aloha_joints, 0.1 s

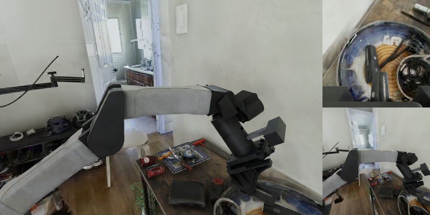R joints -9 150 143 -58 31 46, 556 -148 90, 28 -56 -78, -89 -46 2, 33. Camera 218 -370 438, 40 86 -33, 90 -44 -6
[-0.156, 2.617, 2.499, -1.012, 0.541, 0.803, 0.45]

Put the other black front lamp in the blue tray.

[-0.172, 2.636, 2.454, -0.925, 0.570, 0.855, 0.00]
